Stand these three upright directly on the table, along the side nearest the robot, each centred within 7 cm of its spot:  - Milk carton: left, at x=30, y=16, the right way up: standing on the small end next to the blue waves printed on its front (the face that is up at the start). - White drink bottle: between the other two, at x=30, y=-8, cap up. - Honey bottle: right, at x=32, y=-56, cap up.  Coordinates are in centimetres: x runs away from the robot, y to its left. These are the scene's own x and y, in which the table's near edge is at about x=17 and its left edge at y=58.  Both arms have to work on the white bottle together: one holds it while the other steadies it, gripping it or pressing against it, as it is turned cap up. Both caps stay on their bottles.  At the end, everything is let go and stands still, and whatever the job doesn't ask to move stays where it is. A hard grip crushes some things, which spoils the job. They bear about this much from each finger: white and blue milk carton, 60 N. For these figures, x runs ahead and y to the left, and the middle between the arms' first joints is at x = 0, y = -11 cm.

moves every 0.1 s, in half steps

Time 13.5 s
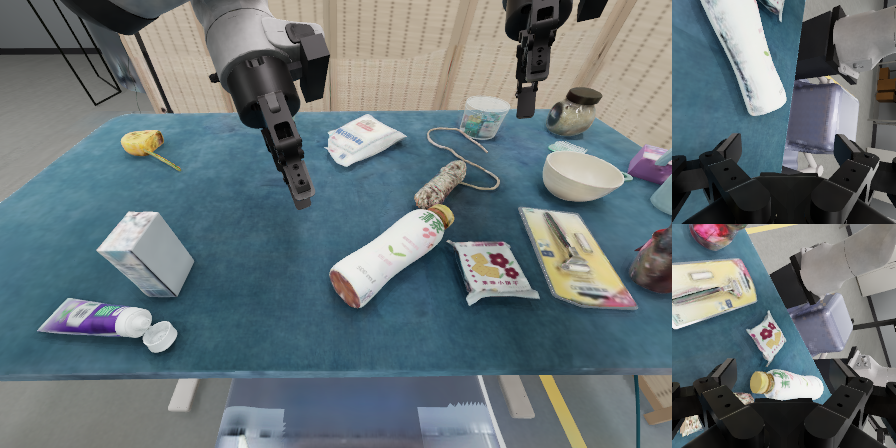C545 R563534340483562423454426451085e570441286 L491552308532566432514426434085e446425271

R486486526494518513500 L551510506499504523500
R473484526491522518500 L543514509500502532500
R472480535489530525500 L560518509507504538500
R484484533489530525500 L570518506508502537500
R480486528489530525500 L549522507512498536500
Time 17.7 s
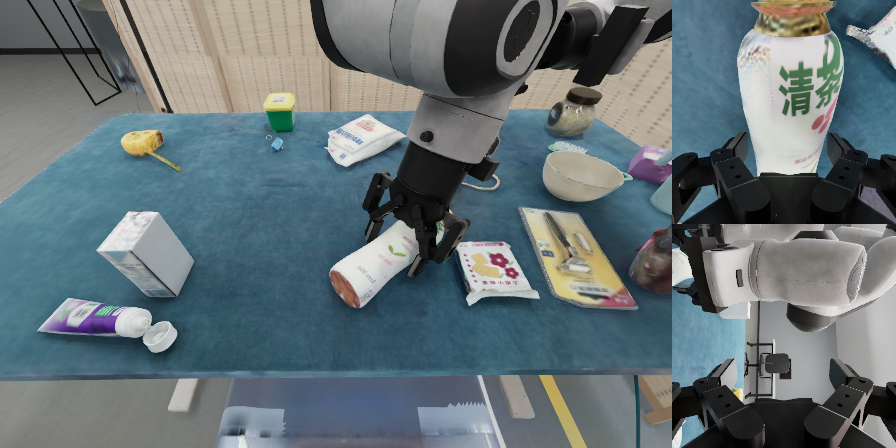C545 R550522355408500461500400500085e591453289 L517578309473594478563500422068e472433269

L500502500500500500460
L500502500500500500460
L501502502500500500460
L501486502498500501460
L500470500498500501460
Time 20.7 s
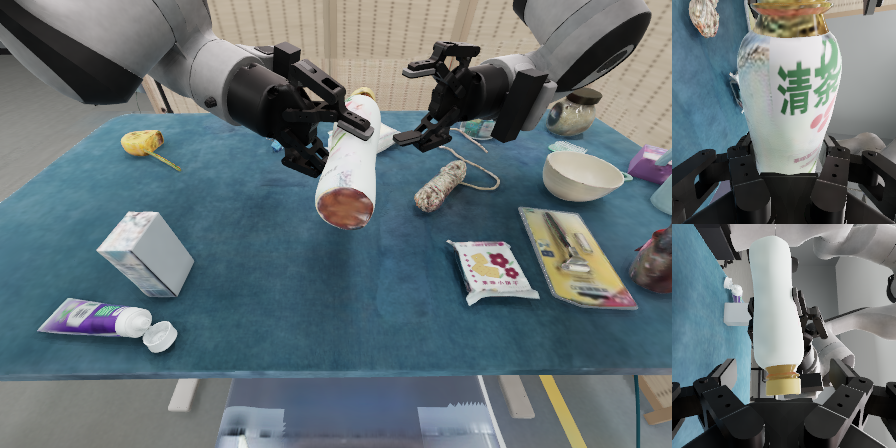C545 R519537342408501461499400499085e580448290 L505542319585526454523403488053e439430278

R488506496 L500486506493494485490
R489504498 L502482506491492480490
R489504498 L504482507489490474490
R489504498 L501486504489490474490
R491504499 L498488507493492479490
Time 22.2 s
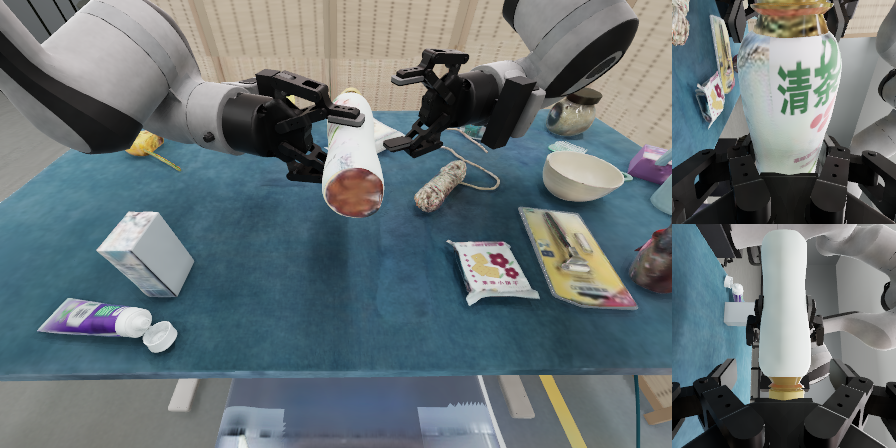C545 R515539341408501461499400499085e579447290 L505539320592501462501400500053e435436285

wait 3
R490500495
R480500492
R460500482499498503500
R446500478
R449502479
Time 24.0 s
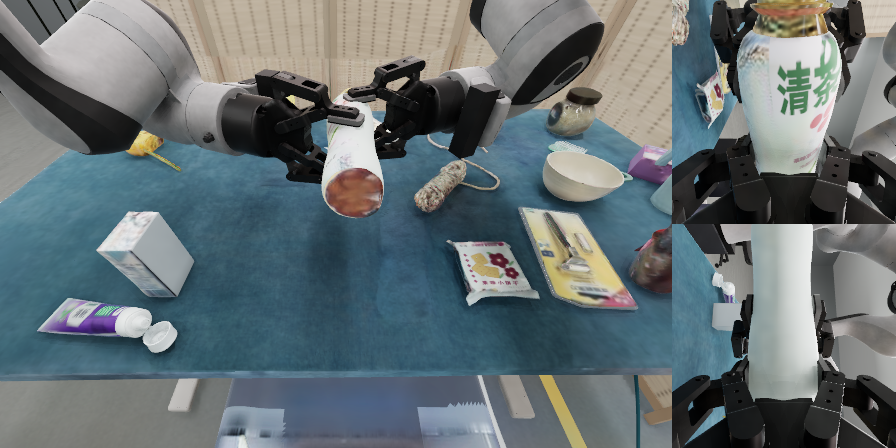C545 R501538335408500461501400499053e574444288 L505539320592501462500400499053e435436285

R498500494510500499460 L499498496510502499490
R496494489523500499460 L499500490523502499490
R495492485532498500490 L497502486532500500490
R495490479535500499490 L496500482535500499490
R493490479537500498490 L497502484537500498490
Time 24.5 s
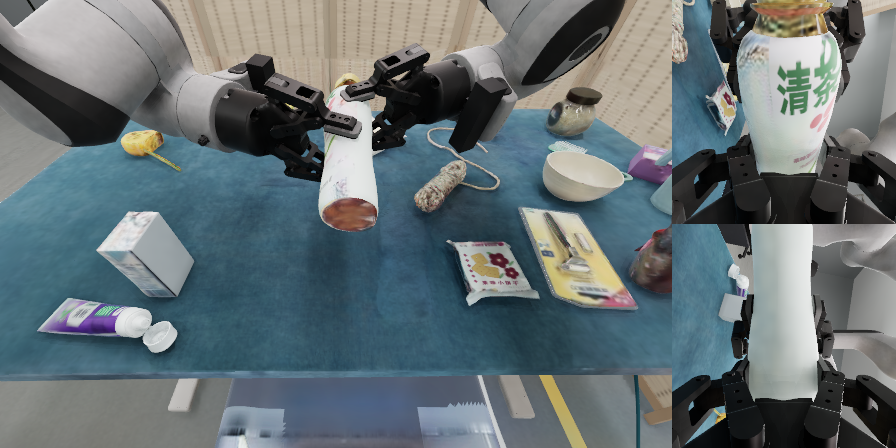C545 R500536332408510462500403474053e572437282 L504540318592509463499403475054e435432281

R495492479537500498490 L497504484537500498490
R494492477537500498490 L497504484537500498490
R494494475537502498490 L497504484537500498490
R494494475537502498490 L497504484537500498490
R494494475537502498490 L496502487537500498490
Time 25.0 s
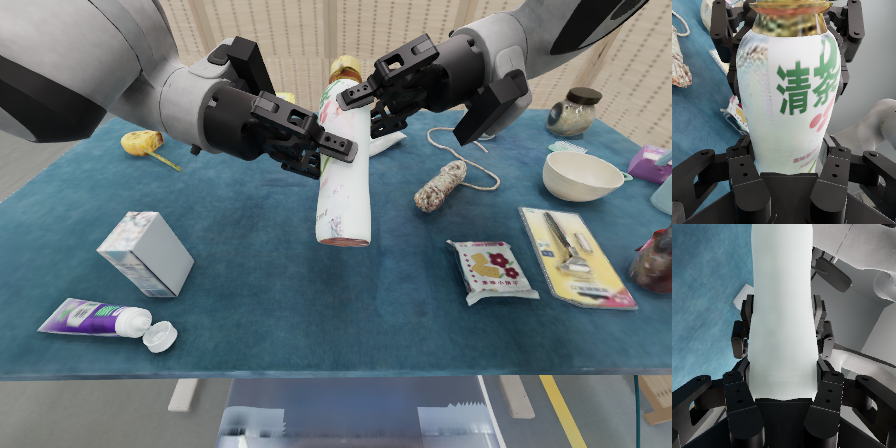C545 R499533326408524468499418443052e568427270 L502542314592520467498418443054e436427274

R494494475536500500490 L496502487535498499490
R494500475536500500490 L497506486535498499490
R495504472537500498490 L497510486537498498490
R495506472537502498490 L497512486537500498490
R495508472537502498490 L497512486537500498490
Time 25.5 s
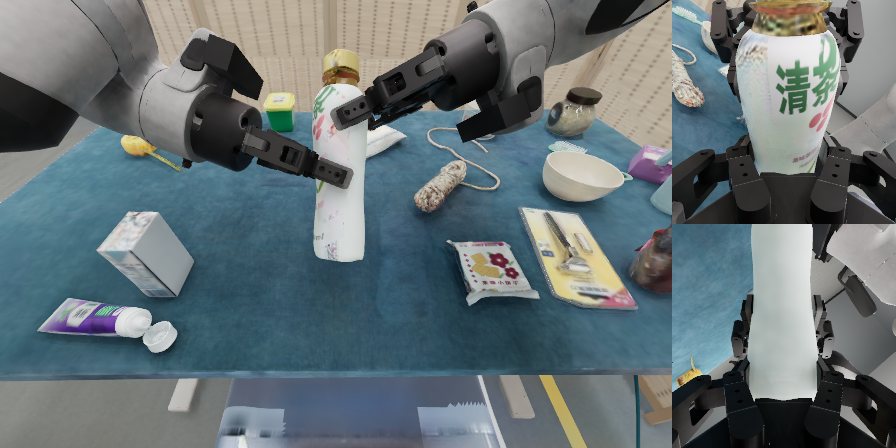C545 R498533320409534477498442419052e564420257 L501545311593529476497442419054e438423267

R495514472538502500490 L498518488538500500490
R493518473538502500490 L496520489538500500490
R495522472537502498490 L498522488537500498490
R495524472537502498490 L499524490537498496490
R495528472537502498490 L499526490537498498490
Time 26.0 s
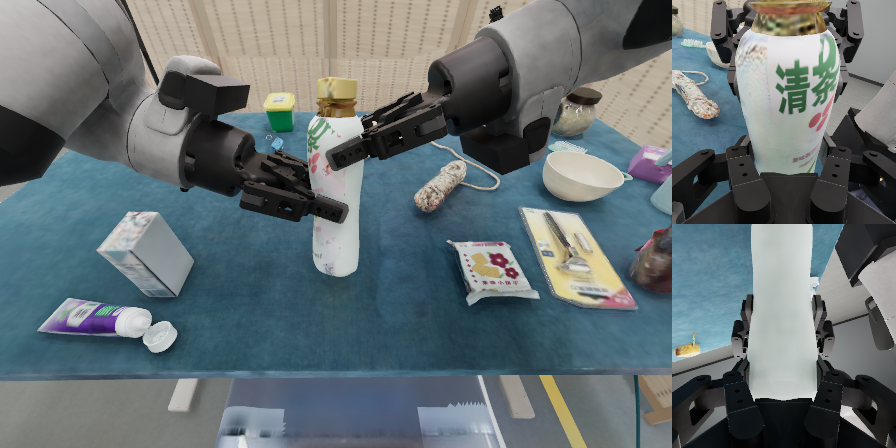C545 R496537312409540491498474404052e561417247 L500552308593534488497473404054e438422265

R495530472537502498490 L499528490537500498490
R497520484521502499490 L500514494521500499490
R498520488516502499490 L501512496516500499490
R497520492519500500490 L500514500518500498490
R497526486518502498490 L500518494518500498490
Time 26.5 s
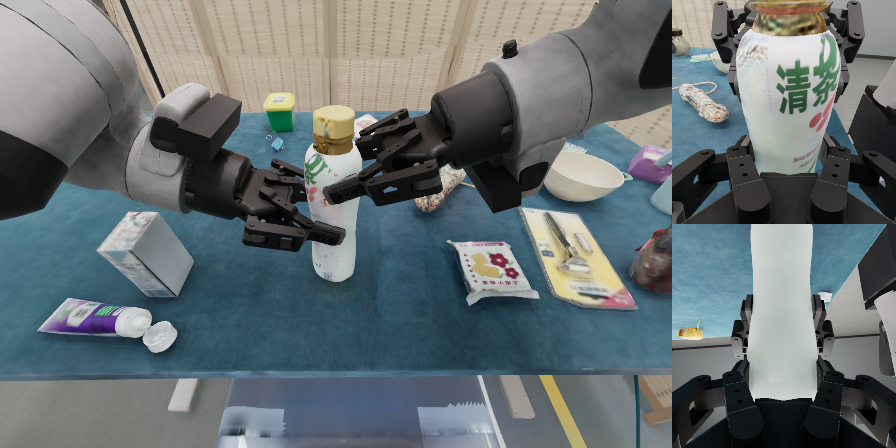C545 R496542308409541500498495400052e559416244 L499557307593535495497494400054e438423267

R499518490510502499490 L502510493510500499490
R497512499 L502504499
R499514503502500499490 L503506501502500499490
R498520501504500499490 L503512501504500499490
R498522501 L503514501
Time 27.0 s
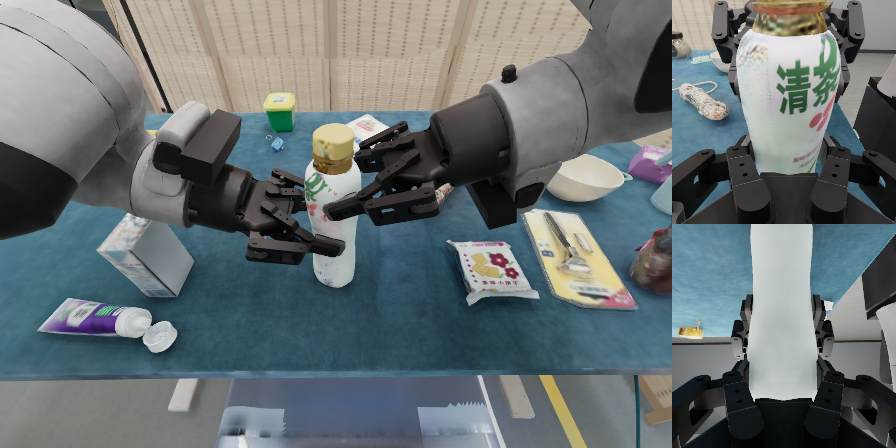C545 R496545306409542502498499400052e559417245 L499560306593535497497499400054e438424269

R498518501504502499490 L502512499504500499490
R498514501 L502506499
R498512501 L502504499
R499510503 L503504501
R499510503
R499510503
R499510503
R499510503
R499510503
R499510503
R499510503
R499510503
R499510503
R499510503
R499510503
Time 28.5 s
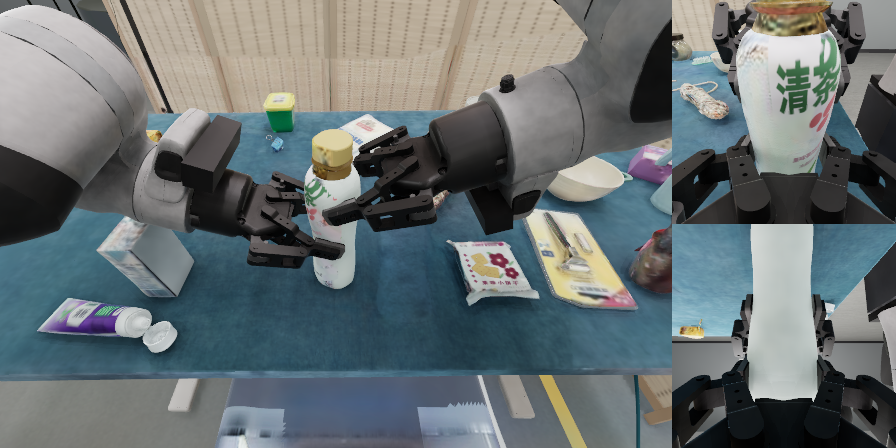C545 R495546306409541503497501400053e559417247 L499561306594535497497500400054e438425271

R499510503499500498532 L502502499500500500531
R499508503499500498532 L502502499500500500531
R499508503499500498532 L502502499500500500531
R498502501500500500525 L497506499501500502525
R515488501501500502516 L478500499501500502517
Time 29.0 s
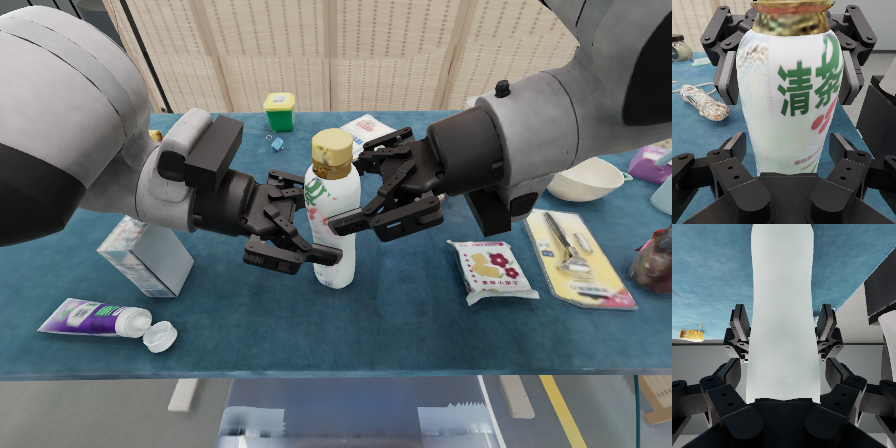C545 R496548306409542502497500400081e559417246 L499561307594535498497500400081e438425270

R534482499500500500507 L462490500501500502509
R556462498 L441468499
R562450496 L434452499
R547428495 L450432496
R532420494 L467422496
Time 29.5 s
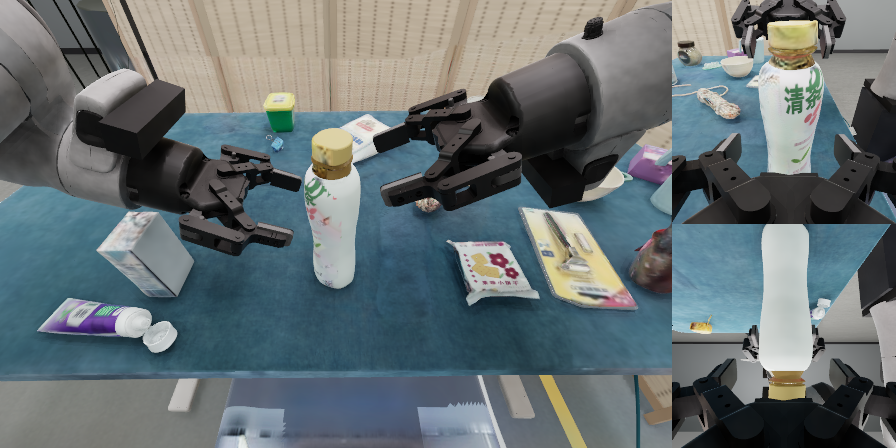C545 R507536307409542503497501400085e560415234 L487550308594535498498501400085e435420261

R513448494 L487448494
R506484494 L494484494
R501510496 L497510492
R503504501 L499506498
R501496504 L497498503
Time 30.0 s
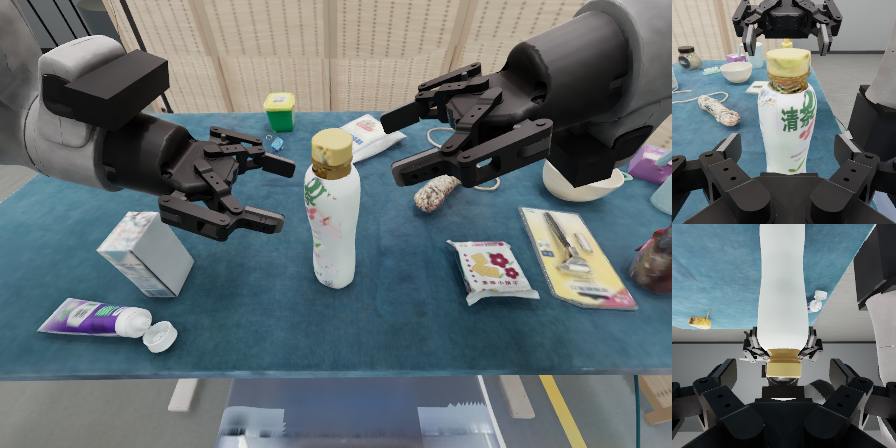C545 R508531306409542502498501400085e559414227 L486546307594535498497501400085e436418254

hold
hold
hold
hold
hold
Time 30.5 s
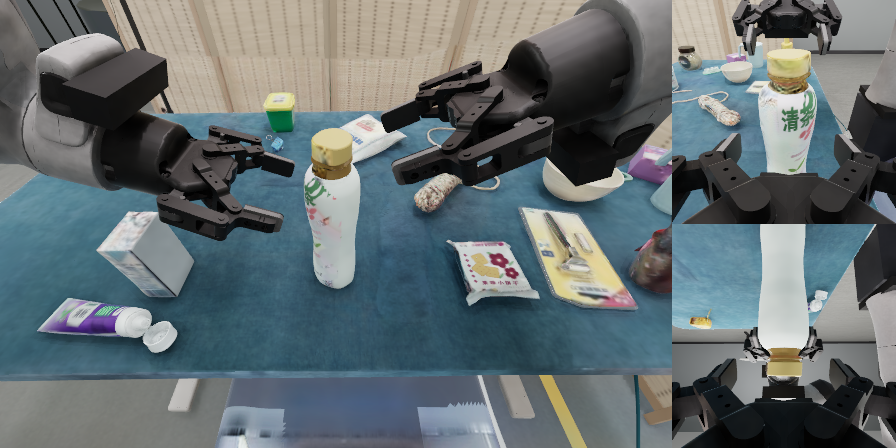C545 R508531306409542502497500400085e559414227 L486546307594535498497501400085e436418253

hold
hold
hold
hold
hold
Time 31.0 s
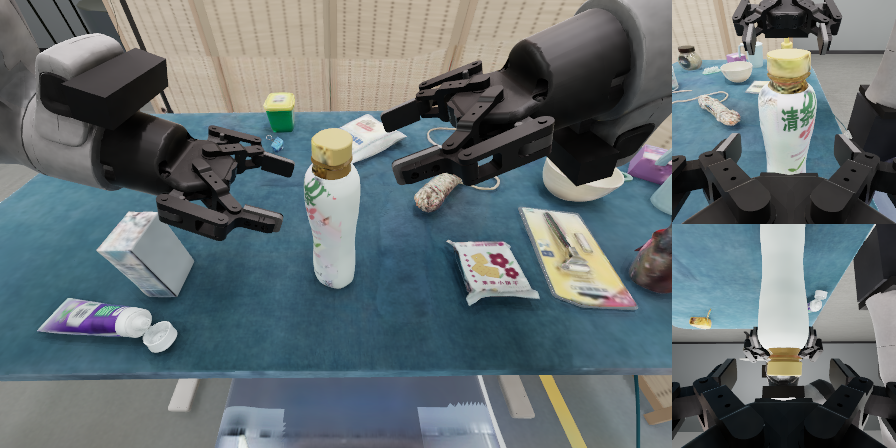C545 R508531306409542502497500400085e559414226 L486546307594535498497501400085e436418253

hold
hold
hold
hold
hold
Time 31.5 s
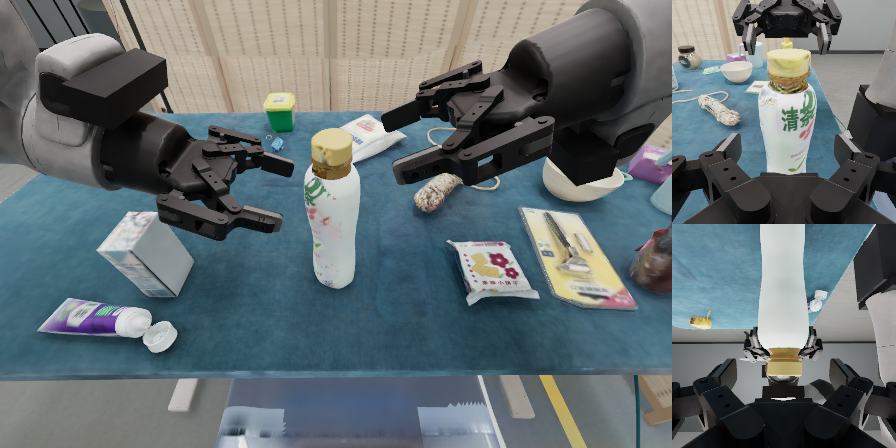C545 R508531306409542502497500400085e559414226 L486546307594535498497501400085e436418253

done
